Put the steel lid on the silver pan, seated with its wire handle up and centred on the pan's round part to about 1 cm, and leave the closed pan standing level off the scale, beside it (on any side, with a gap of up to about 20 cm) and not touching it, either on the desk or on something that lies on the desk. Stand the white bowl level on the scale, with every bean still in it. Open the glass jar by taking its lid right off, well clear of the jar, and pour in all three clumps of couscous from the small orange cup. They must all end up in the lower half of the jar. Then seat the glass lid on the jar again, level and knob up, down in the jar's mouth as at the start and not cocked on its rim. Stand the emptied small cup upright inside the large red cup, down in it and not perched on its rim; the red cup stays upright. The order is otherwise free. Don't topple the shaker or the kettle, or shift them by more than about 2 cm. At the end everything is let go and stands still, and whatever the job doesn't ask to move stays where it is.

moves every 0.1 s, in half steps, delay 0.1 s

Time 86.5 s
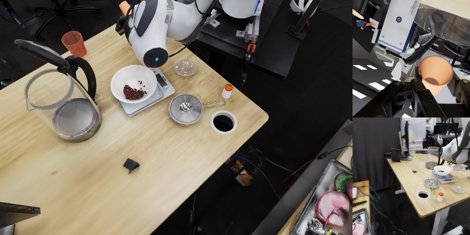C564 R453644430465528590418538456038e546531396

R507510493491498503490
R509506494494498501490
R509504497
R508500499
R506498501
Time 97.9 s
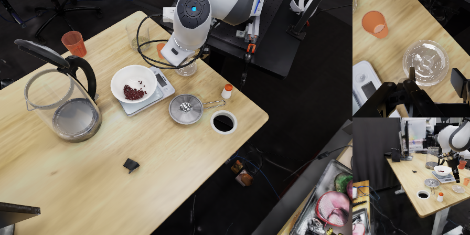C564 R507662387500591542600501500053e544509423

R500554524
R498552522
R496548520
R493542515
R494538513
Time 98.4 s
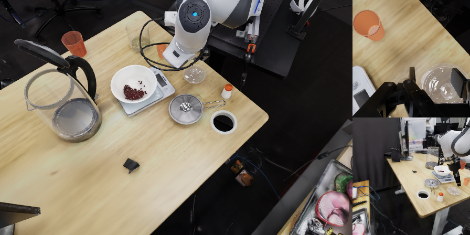C564 R508668390499591542600501500053e543511421

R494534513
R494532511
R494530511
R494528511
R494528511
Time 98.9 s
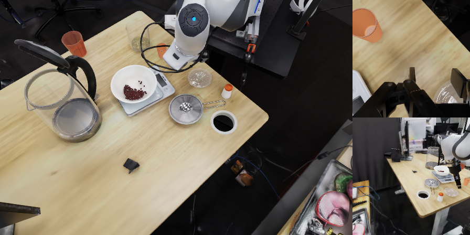C564 R508673392499591542600501500053e541513419

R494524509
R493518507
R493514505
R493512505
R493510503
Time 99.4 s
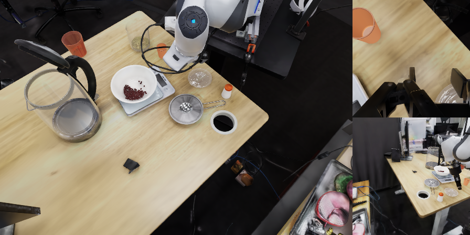C564 R507675393500591542600501500053e540514417

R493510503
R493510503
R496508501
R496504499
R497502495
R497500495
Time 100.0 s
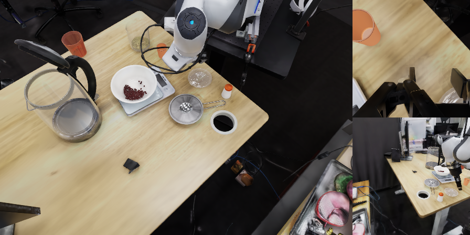C564 R507676394500591543600500500053e539515417

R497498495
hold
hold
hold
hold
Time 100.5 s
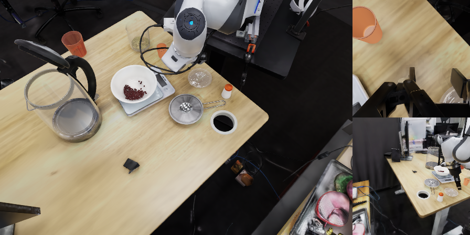C564 R506676393500591542600501500053e540514417

hold
R501478492
R501458482
R511424463
R521394449
R539372430
R555364420
R569392421
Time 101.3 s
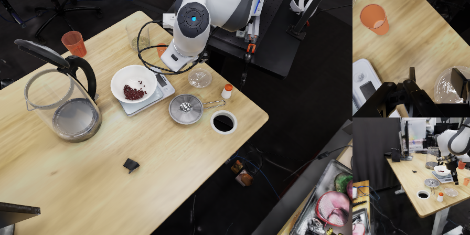C564 R507662383498590543600502500053e544511421

R580422427
R573456444
R558506474501504496500
R543546500501504494500
R534576514501504494500
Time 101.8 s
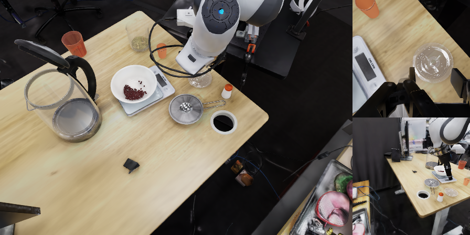C564 R516653373497591542600502502053e549508423

R526568513499504496500
R522570516499504496500
R517562517
R513556517
R509550518
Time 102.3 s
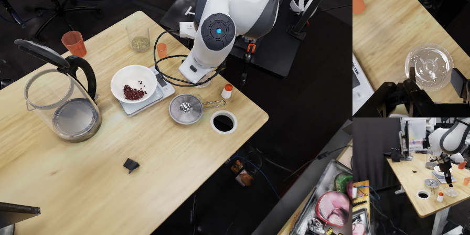C564 R519665376500590543600500501053e546512417

R507538516
R506532513
R506524511
R506522511
R504520513
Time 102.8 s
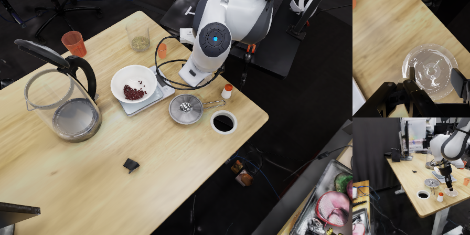C564 R520672378501590543600499500053e544515414

R504520513
R504520513
R506516511
R506510509
R505506507
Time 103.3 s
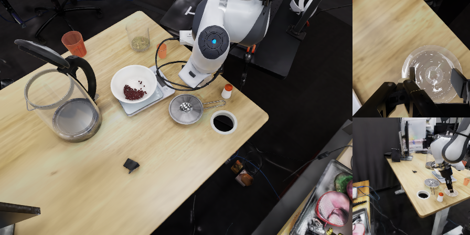C564 R520675379501590543600499500053e543517412

R505502505
R503500505
R505500505
R503498505
R504496503
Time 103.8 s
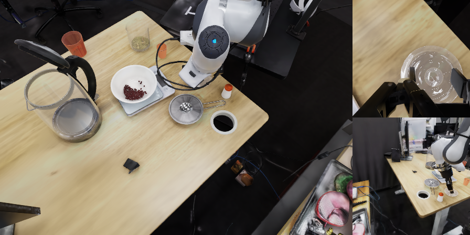C564 R520676380501590543600499500053e543517412

R502494500
R500494500
R500494500
R500494500
R500496500
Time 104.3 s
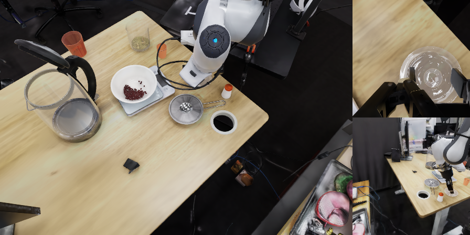C564 R520676380500591542600500500053e543517412

hold
hold
hold
hold
R500500500500500500460
R500500500500500500460
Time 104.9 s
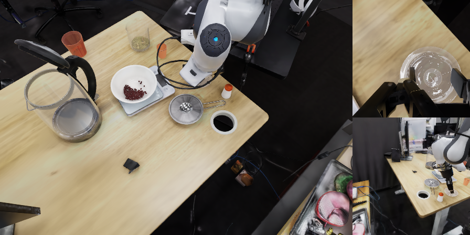C564 R520676380500591542600500500051e544516412

R500500500500500500460
R500500500500500500460
R500500500500500500470
R500500500500500500474
R500500500500500500474
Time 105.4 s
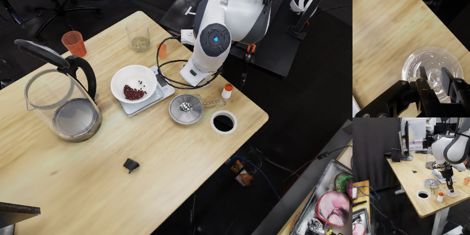C564 R520676380500591542600500500026e544515414

R500500500500500500474
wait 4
R498472502
R495444503
R474410522
R452384540
R426378562
R411384580
R410406581
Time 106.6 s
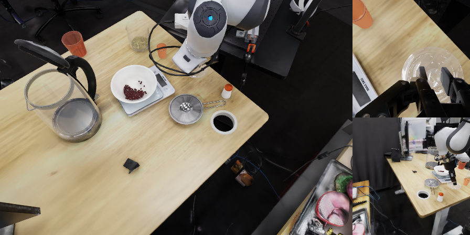C564 R513662384499591542600502498026e547509423

R419426577
R429440569
R455460547503496496490
R453464544503496496490
R447466547503496496490
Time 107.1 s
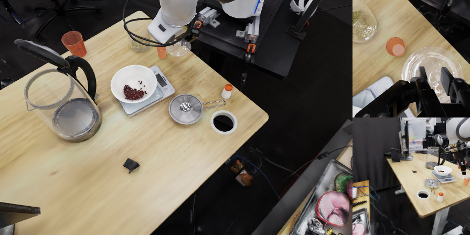C564 R498650396499591542600502497026e548504435

R433462555501496496490
R445468545501496494490
R441468546501496494490
R439468548503496496490
R427466554503494496490
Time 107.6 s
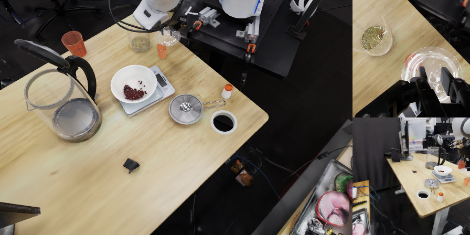C564 R488645405500591541600502497026e548503440

R440470542503496496490
R433472543501496496490
R429476544503496496490
R419476553503496496490
R434480541503496496490
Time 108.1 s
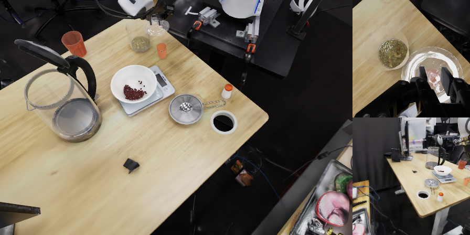C564 R478642413499591541600502497026e547502443

R429492542503496494490
R430502540503494494490
R428508540503494496490
R428514538503496496490
R441514524
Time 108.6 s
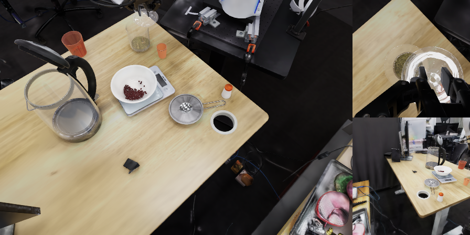C564 R468641422500591542600501497026e544503443

R451524514
R460530505500494498490
R465532502500494498490
R467532504502494498490
R467528504502494498490
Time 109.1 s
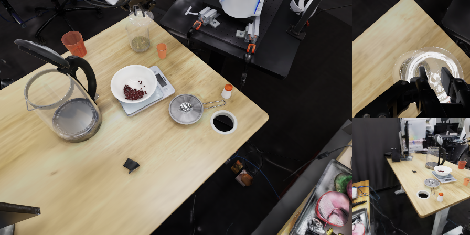C564 R465644424500591542600501497026e541504442

R467526504
R467524504
R467524504
R469520503
R471514503
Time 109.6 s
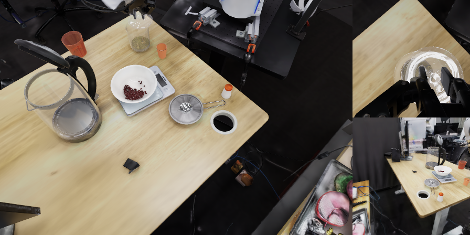C564 R464647425500591542600501498026e539505440

R471510501
R473508501
R474506499
R474506499
R478506500
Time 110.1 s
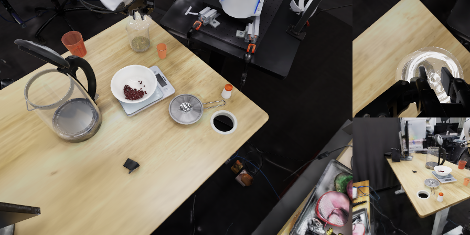C564 R462648425500591542600501499026e538506439

R484506499
R492506499
R501504496
R505500497
R505498497
